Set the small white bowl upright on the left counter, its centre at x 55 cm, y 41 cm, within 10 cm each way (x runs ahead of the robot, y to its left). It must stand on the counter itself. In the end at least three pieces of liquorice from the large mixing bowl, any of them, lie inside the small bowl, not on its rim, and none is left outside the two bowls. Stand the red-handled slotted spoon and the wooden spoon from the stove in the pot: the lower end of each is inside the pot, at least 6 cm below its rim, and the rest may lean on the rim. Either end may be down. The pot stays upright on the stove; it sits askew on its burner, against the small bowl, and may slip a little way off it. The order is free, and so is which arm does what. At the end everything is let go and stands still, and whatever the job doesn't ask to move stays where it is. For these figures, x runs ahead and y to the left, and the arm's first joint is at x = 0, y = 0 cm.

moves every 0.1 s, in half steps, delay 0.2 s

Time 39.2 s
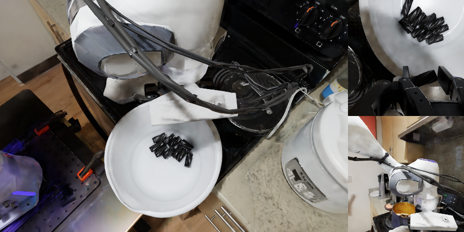C564 R499619320501600509401502485040e401499279

R552526661502464511490
R555524664502464511490
R557522664503464509490
R557520666503464509490
R557524666503464509490
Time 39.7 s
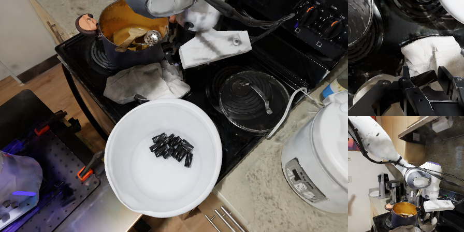C564 R506622353496599512406500465040e414504295

R555528664505464509490
R545558642503468509490
R534586619503474509490
R521612581501482508490
R509626552501488508490
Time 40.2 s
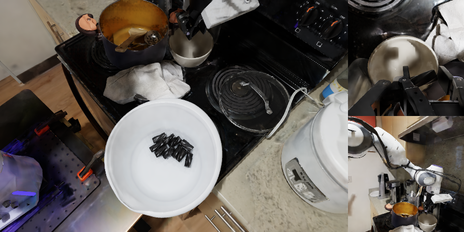C564 R512628383492599513414500448040e426516311

R505620531501492504490
R504610523504494503490
R504590515504494501490
R504574511504496501490
R507558507
